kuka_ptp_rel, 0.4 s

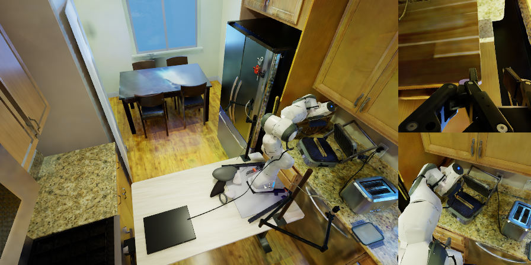R joints 15 -34 2 -144 42 124 -83, 390 245 368, 12 61 -78, -98 19 -1, 35. Camera -834 -745 1411, 23 70 -67, 95 -31 0

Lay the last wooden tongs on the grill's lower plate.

PTP_REL {A1 8.17, A2 -0.81, A3 1.23, A4 0.23, A5 15.36, A6 3.92, A7 -3.30}
GRIP(42.1)
